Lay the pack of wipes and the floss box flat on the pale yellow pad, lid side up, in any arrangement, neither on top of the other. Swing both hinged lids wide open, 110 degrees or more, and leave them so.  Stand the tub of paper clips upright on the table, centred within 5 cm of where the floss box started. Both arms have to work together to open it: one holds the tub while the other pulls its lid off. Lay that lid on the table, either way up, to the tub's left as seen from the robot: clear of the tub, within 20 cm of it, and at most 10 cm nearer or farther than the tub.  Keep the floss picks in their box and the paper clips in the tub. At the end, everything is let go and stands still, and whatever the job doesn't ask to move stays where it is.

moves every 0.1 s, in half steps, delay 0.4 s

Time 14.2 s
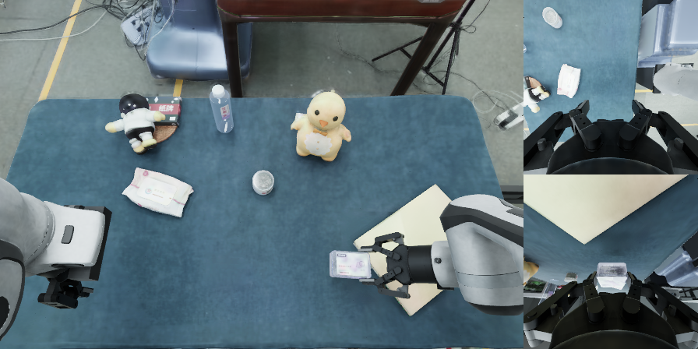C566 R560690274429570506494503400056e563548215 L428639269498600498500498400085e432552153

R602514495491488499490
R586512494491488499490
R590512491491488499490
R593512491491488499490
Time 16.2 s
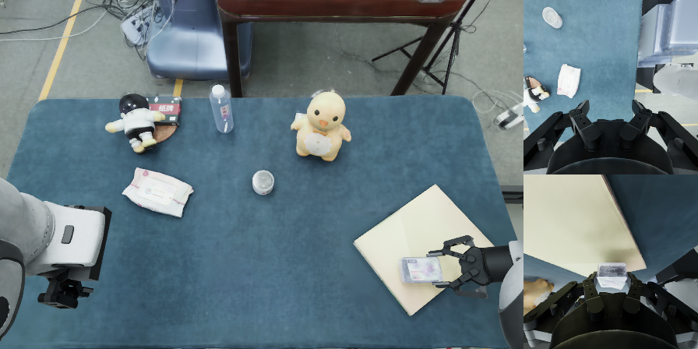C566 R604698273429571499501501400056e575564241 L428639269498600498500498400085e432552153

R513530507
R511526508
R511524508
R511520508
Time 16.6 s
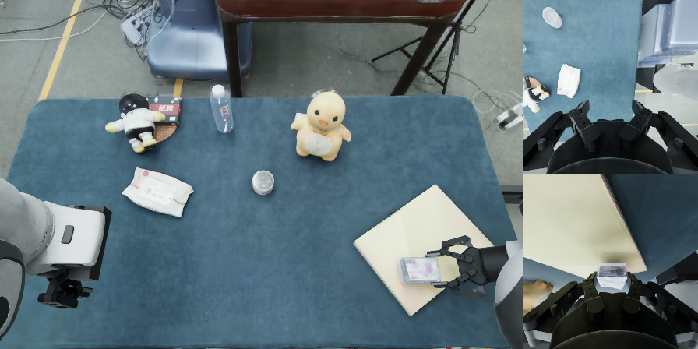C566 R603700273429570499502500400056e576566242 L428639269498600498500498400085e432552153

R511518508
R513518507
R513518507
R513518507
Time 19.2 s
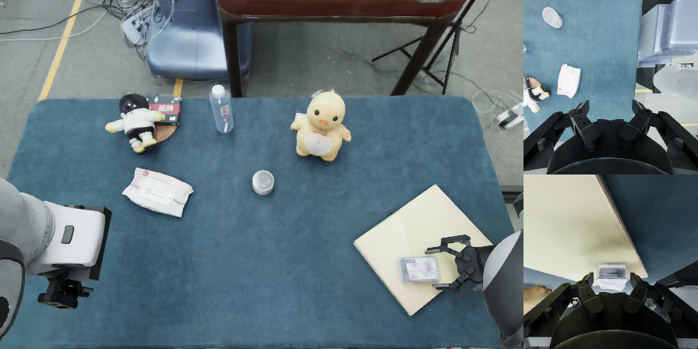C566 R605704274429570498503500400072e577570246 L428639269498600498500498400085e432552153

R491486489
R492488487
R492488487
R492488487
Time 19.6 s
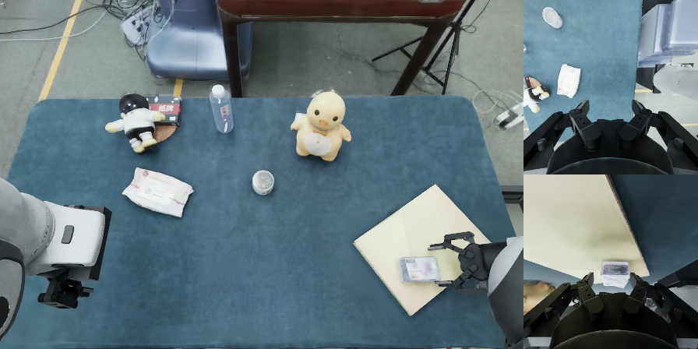C566 R606702276430571500503502400072e577568245 L428639269498600498500498400085e432552153

R493490490
R493494493
R495498496
R497500498
hold
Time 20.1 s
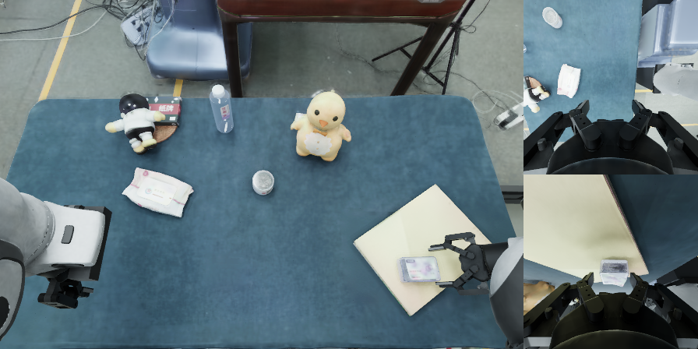C566 R606701275429570499503501400072e577568244 L428639269498600498500498400085e432552153

hold
R502504501
R502504501
R503504500
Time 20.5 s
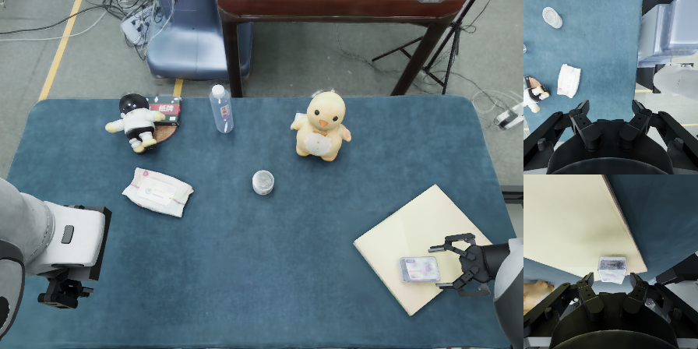C566 R605700274429570498502500400072e576567243 L428639269498600498500498400085e432552153

R503504500
R503504500
R503504500
R502504501
R502504501
R502504501
R502504501
R502504501
R502504501500500500460
R502504501500500500460
R502504501500500500460
R502504501500500500460
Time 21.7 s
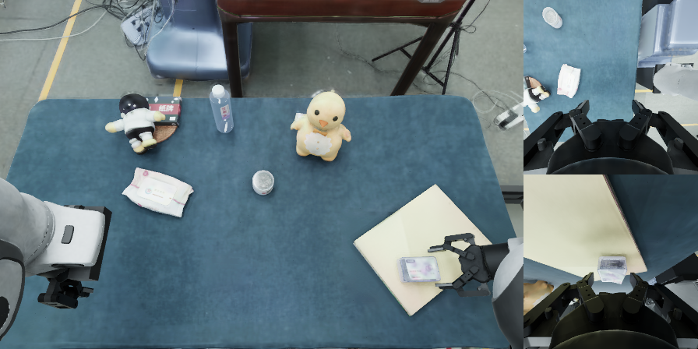C566 R605700274429570498503500400072e576567243 L428639269498600498500498400085e432552153

R500504500500500500460
R500504500500500500460
R500504500500500500460
R500504500
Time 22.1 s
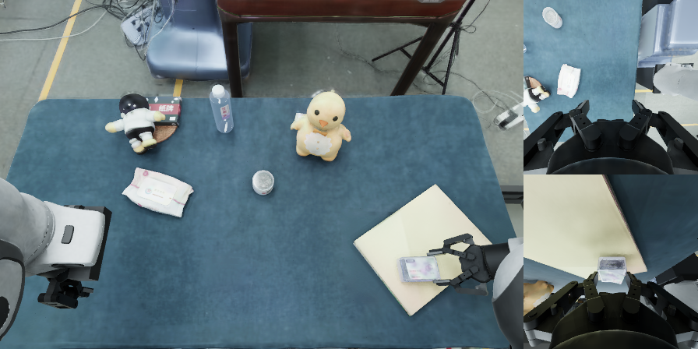C566 R605700274429570498503500400055e576567243 L428639269498600498500498400085e432552153

R500504500
R500504500
R500504500
R500504500
R500504500
R500504500
R500504500
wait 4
R497494500500500483490
R496484499500500466490
R493474500502500450490
R488464499502500440490
R481454499503502438490
R474446496505504442490
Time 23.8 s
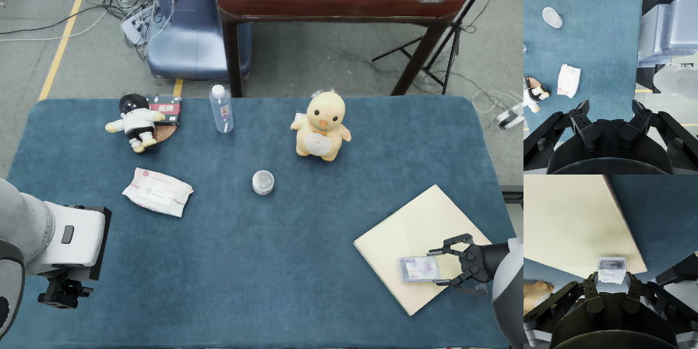C566 R605700274430571498503500400055e575566242 L428639269498600498500498400085e432552153

R468444494509504447490
R461448492512504449490
R455452490512504452490
R450454491513504455490
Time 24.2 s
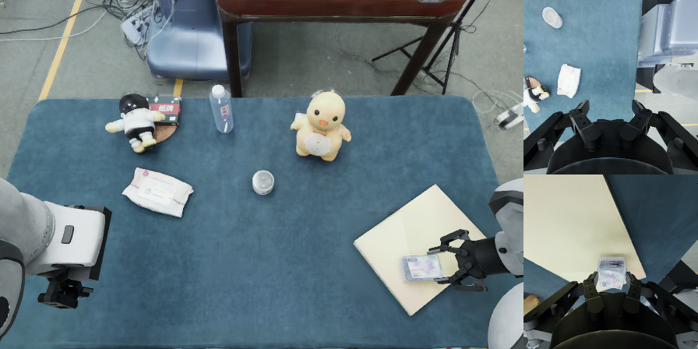C566 R606699275455589494505496400055e566557232 L428639269498600498500498400085e432552153

R445460490513504458490
R444464492513504458490
R449466492513504458490
R457468491513504455490
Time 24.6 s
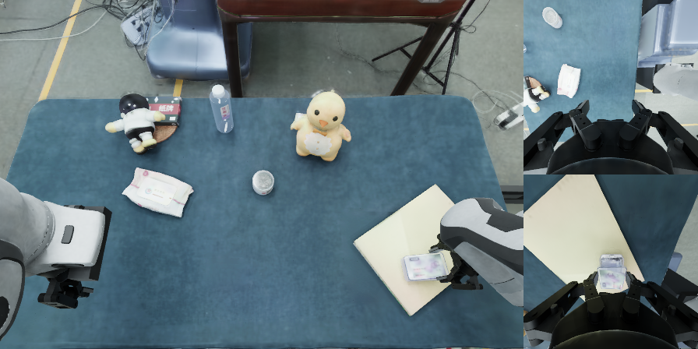C566 R605694275487599494505494400055e564548215 L428639269498600498500498400085e432552153

R464470491510504453490
R470472490508504451490
R474474488506506448490
R479474488506506445490
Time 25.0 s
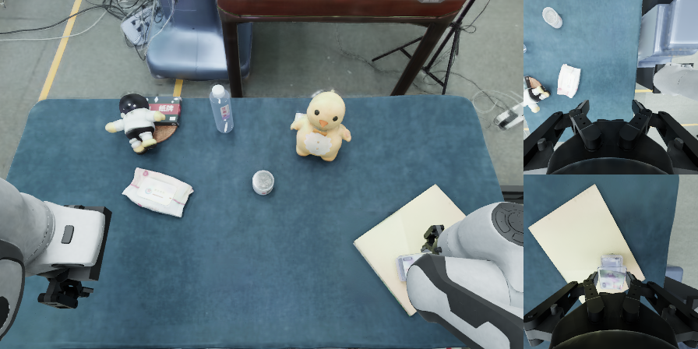C566 R598691275514599497505496400055e566546202 L428639269498600498500498400085e432552153

R484476488507506443490
R485476489505506442490
R486480492505504442490
R485484497505504439490
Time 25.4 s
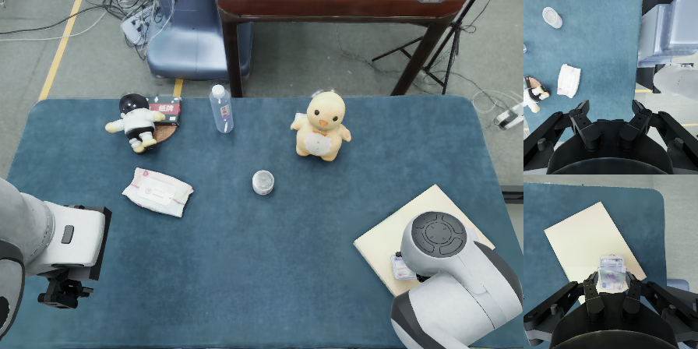C566 R591689275538593500505498400055e563545200 L428639269498600498500498400085e432552153

R486490502506504438490
R486494509506502438490
R487498518507502436490
R486502522507502436490
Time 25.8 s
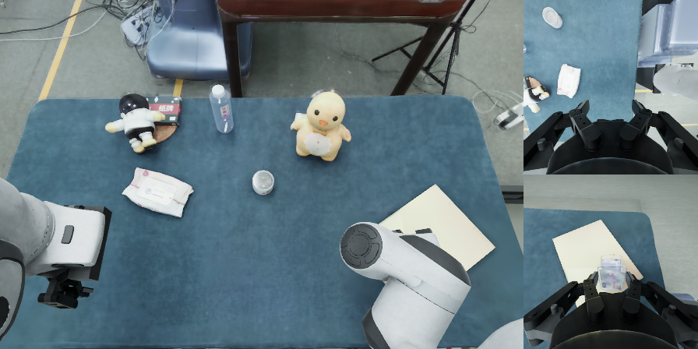C566 R586688273561579501504498400055e558545203 L428639269498600498500498400085e432552153

R488506523507504436490
R486510522507504436490
R486514519506506440490
R485514517507508446490
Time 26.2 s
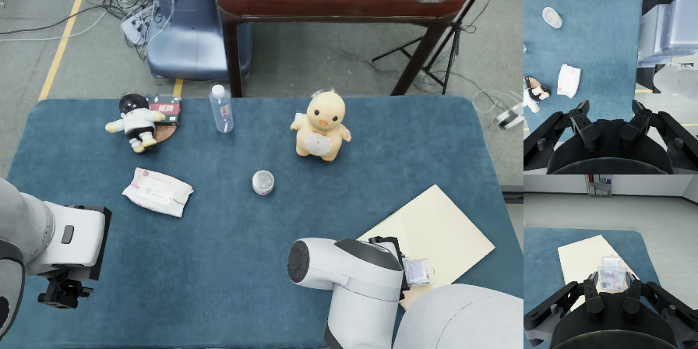C566 R581687271581559502504498400055e550548213 L428639269498600498500498400085e432552153

R487514515507508453490
R495506514506510468490
R496500512507510470490
R496492512508510469490
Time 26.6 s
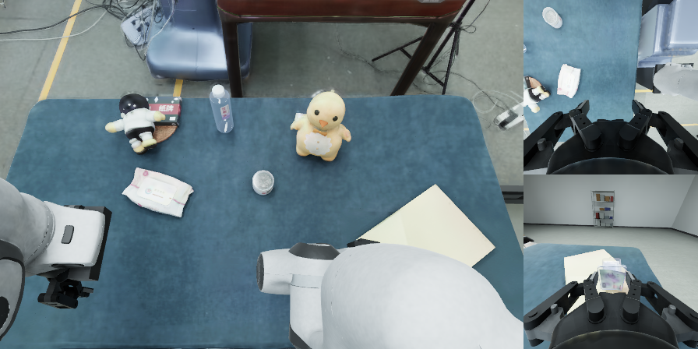C566 R578689272594533505506497400055e539556229 L428639269498600498500498400085e432552153

R493484513510508465490
R489484512510506465490
R490484510510506473490
R493482510510506480490
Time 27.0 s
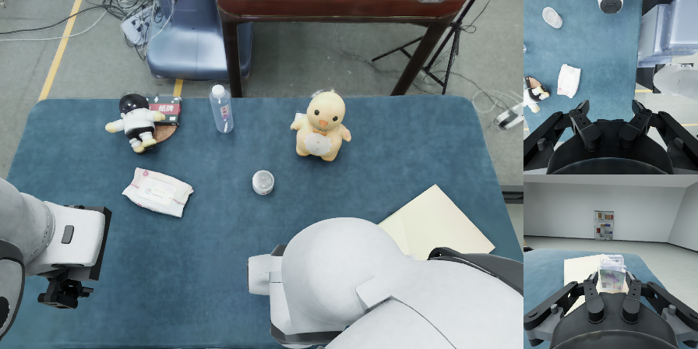C566 R576694272598519505505496400055e531566241 L428639269498600498500498400085e432552153

R497478510511506485490
R500478510511508491490
R502476511510508493490
R502476511509508494490
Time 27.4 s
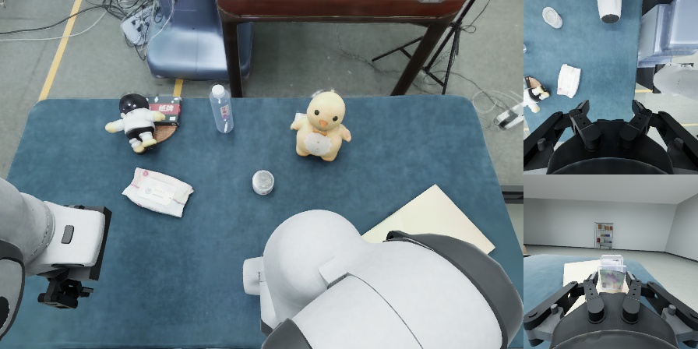C566 R575695272600507505505495400055e526573246 L428639269498600498500498400085e432552153

R502478511509506494490
R503482507506504495490
R502488501
R501494498
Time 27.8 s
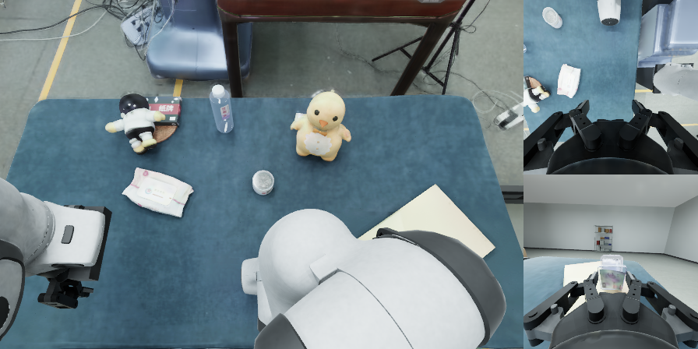C566 R574694273600504504504497400055e525575247 L428639269498600498500498400085e432552153

hold
hold
hold
hold
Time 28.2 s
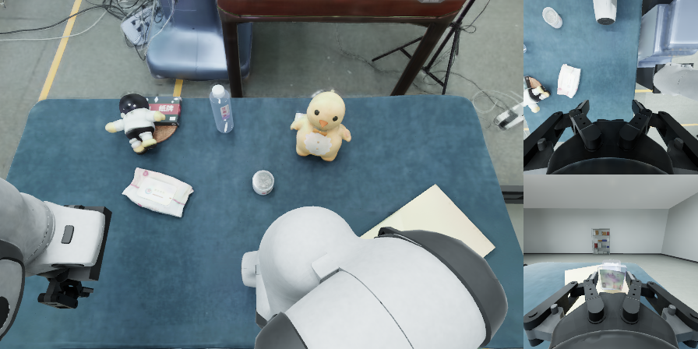C566 R575692274600502501501500400055e525575247 L428639269498600498500498400085e432552153

hold
hold
R502500497
R504498498500500497490
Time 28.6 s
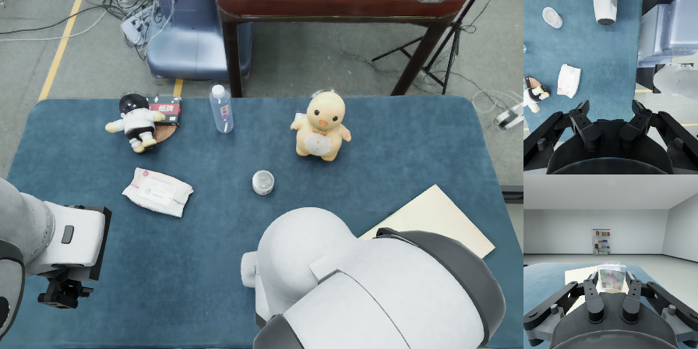C566 R575692274600501502502500400055e524575247 L428639269498600498500498400085e432552153

R504496498
R507494497499500494490
R507494497499500494490
R506496499500500493490
R504498498500498493490
R503498500500498493490
R502500501500498493490
R503502502500500493490
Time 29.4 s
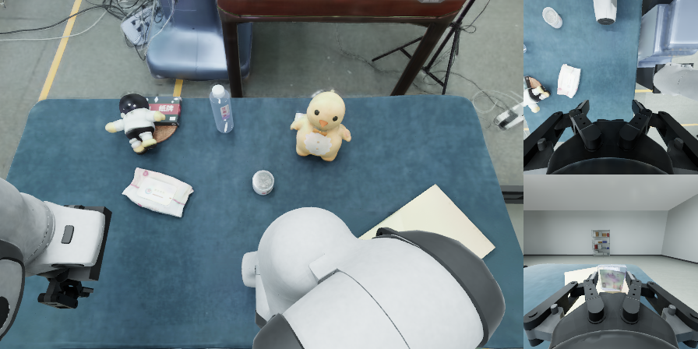C566 R575691274600500501501500400055e524575247 L428639269498600498500498400085e432552153

R502502504
R501502506
R500500507
R499500509
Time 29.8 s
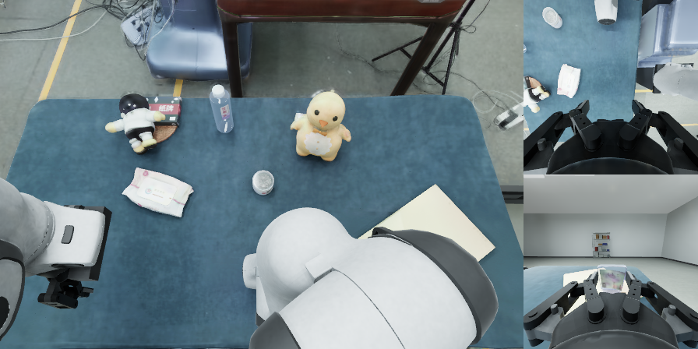C566 R576691273600497502502500400055e524576247 L428639269498600498500498400085e432552153

R500500507
R499500504
hold
hold
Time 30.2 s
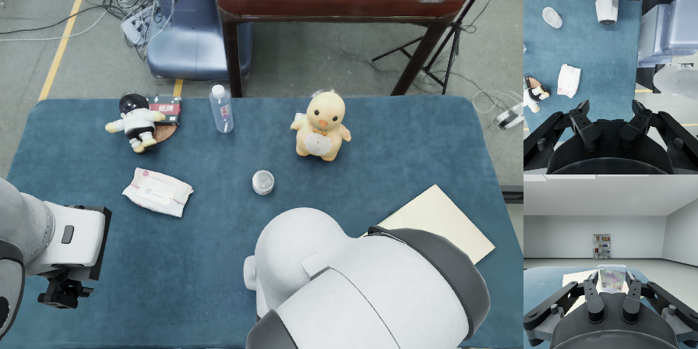C566 R576691273600495502502500400055e523577248 L428639269498600498500498400085e432552153

hold
hold
hold
R500500500497500500530
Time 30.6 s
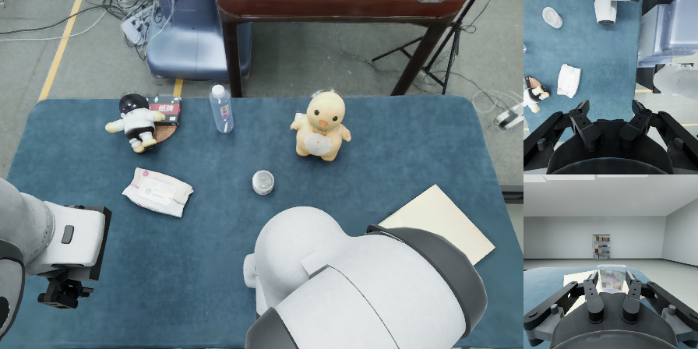C566 R576691274600495502502500400055e523578248 L428639269498600498500498400085e432552153

R500500500497500500530
R500500500497500500530
R500500500497500500523
R500500500497500500511
hold
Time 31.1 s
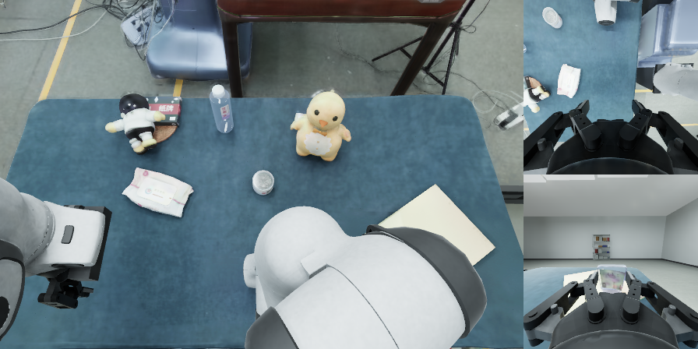C566 R576691274600495502502500400059e523578248 L428639269498600498500498400085e432552153

hold
hold
hold
hold
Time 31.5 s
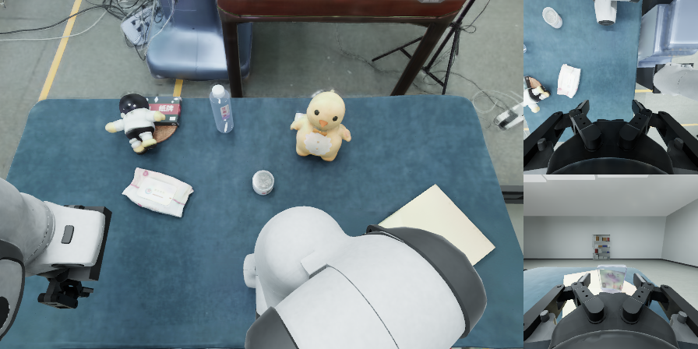C566 R576691274600495502502500400085e523578248 L428639269498600498500498400085e432552153

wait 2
R471490499
R444478499
R438476500
R421474510503500507491
R412474515503500512491
R418474517504502515492
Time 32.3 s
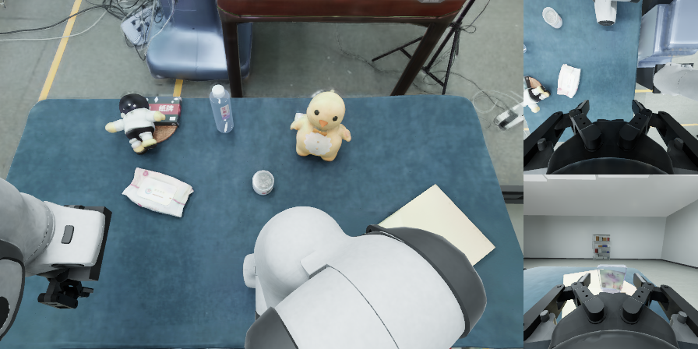C566 R575691274600495501501499400085e522578248 L428639269498600498500498400085e432552153

R415476525506504522500 L474500498
R414478529507506525500 L448500500
R411482534508508530500 L424500499
R433486528507506525500 L428500497
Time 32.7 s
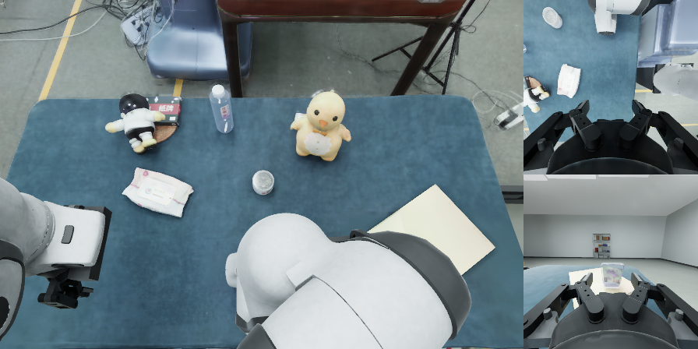C566 R564689274600497502502499400076e520577246 L428639269498600498500498400085e432552153

R430490528506506526500 L422500498
R427494529506506529500 L421500500
R416498533506506532500 L413500501
R432496529506504526500 L428500504
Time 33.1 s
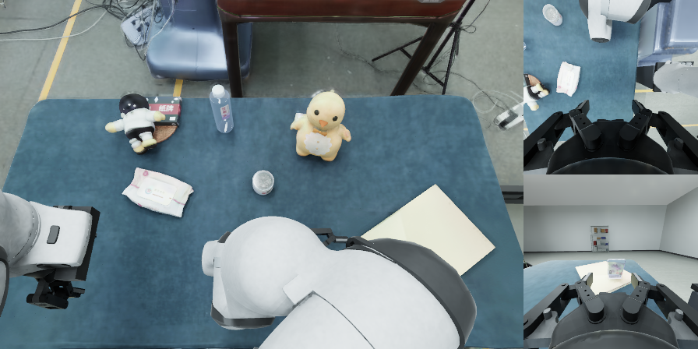C566 R552688278600507499499502400076e519574243 L424639269499600498501498400085e432552153

R428492531506504526500 L448498507
R423494531506506529500 L469498512
R414496534506506532500 L481498513
R432494529506504526500 L483498513
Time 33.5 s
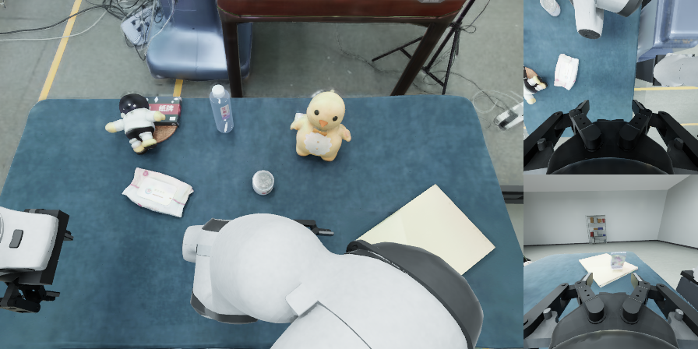C566 R541687282598519496496503400076e520573241 L414639268499600498501498400085e432552153

R428492531507504527500 L483498513
R425492532507506527500 L483498513
R414494536508506530500 L486498512
R432492529507504525500 L490500510
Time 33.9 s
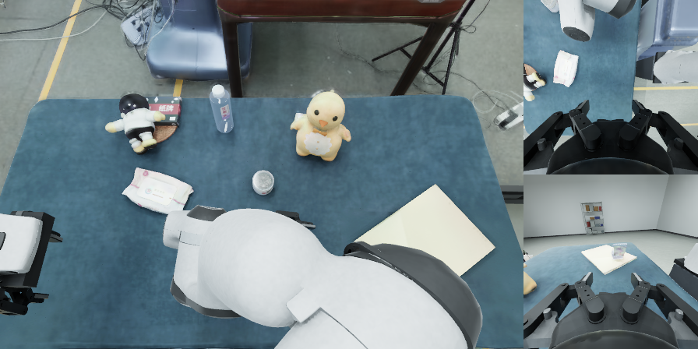C566 R530688286595531494492505400076e519572241 L411639267500600498501498400085e432552153

R426492533506504526500 L494502505
R424496534507506527500 L496502502
R413498538506506532500
R429498533507504525500
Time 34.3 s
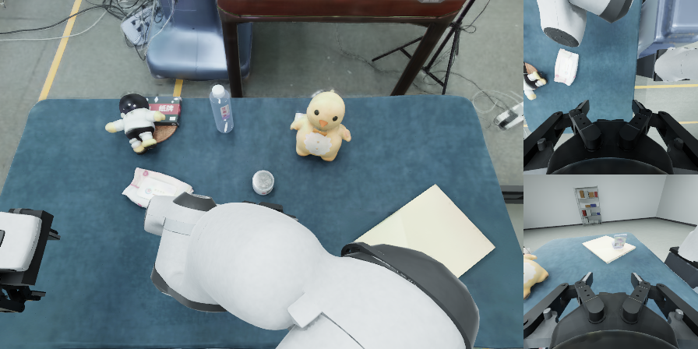C566 R519687290591542493489506401076e519572240 L409639268498600498500498400085e432552153

R427498536507504525500
R421502537506506526500
R411506541506508529500
R427506536505506524500
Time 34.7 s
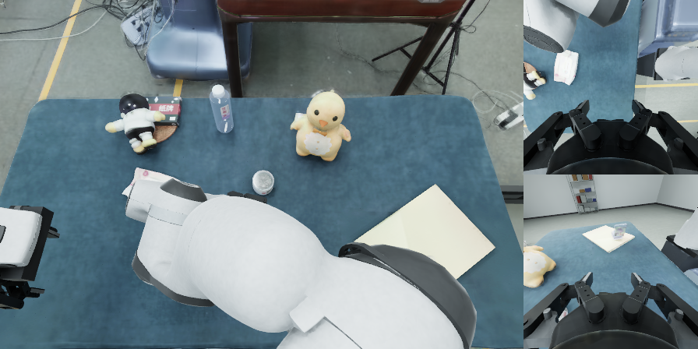C566 R508687294584553492486507401076e519572240 L408639269498600497500497400085e432551155

R425506539504506525500
R419508540506506526500
R408508545506506529500
R426504538505506524500
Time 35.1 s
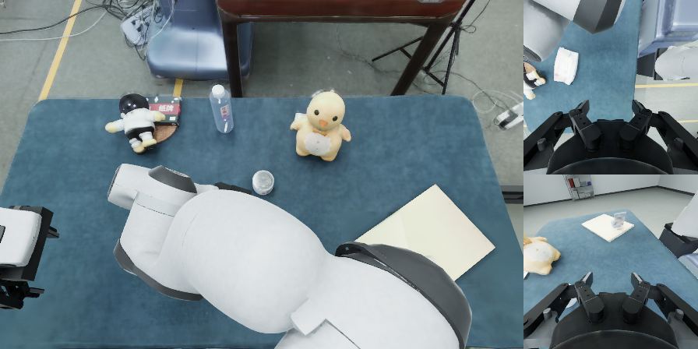C566 R497686298577563491482508402076e518573240 L408639269498600497500497400085e432551155

R423504538504506525500
R418504542506506526500
R407504546506506532500
R425504539505506524500
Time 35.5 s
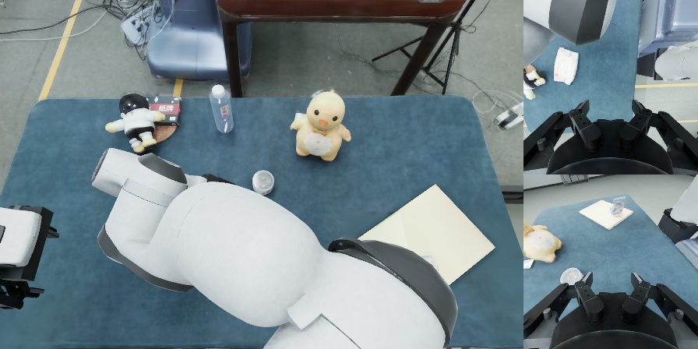C566 R486686302569572491479507403076e517575242 L408639269498600497500497400085e432551155

R423502541504506525500
R417504543506506526500
R406504548506506532500 L501502496
R423502541507506525500 L501504496
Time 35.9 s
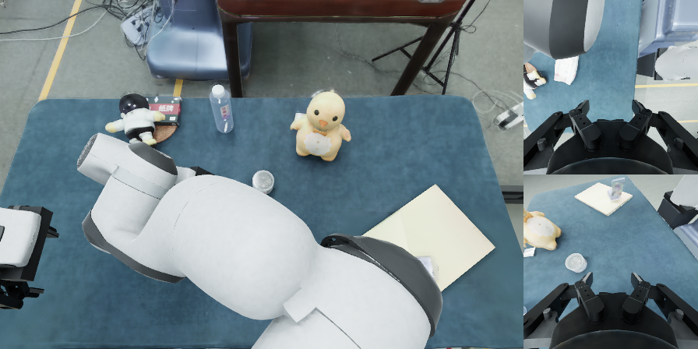C566 R475686306560580490475507403076e516577243 L408639269498600498500498400085e432551155

R422500542506506526500 L501504496
R417500543506506526500 L501504496
R403500548506508532500 L501504496
R422500542507506525500 L501502498
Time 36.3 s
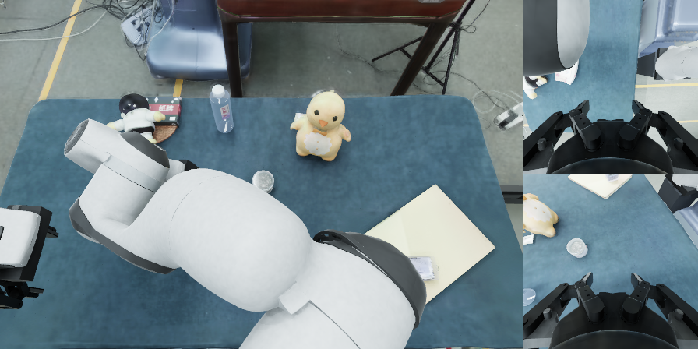C566 R464687310550586491472506404076e515580245 L408639269498600498500498400085e432551155

R418500544506506526500
R414502546506508526500
R406500548506508529500
R419500543507506525500
